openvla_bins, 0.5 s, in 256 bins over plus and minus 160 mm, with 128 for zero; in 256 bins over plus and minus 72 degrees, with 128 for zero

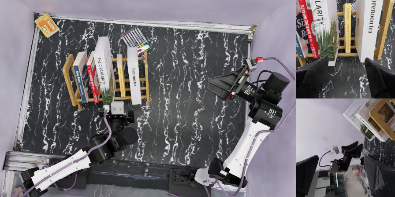R 218 -53 835, -81 -52 25, 18 19 97, 90. L -118 27 974, -2 -87 50, 100 -2 2, 72. Camera 1231, 0 -13 -99

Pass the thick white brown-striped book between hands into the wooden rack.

128 128 128 128 128 128 247 123 133 125 128 128 128 198
